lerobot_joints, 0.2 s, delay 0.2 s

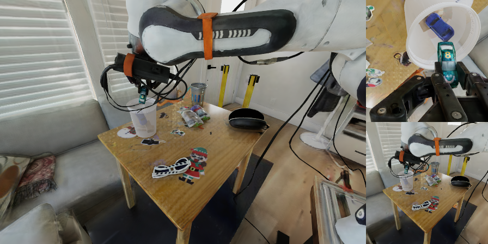R joints 24 38 -13 -55 -11 113 75, 807 160 187, 42 -20 -88, 78 57 25, 26. Camera 384 514 376, 48 -70 -52, -82 -57 1
{"j1.pos": 23.6, "j2.pos": 37.7, "j3.pos": -12.5, "j4.pos": -54.6, "j5.pos": -10.9, "j6.pos": 113.0, "j7.pos": 75.4, "grip.pos": 29}

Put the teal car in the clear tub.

{"j1.pos": 24.1, "j2.pos": 34.6, "j3.pos": -11.5, "j4.pos": -65.1, "j5.pos": -15.0, "j6.pos": 120.4, "j7.pos": 64.3, "grip.pos": 0}
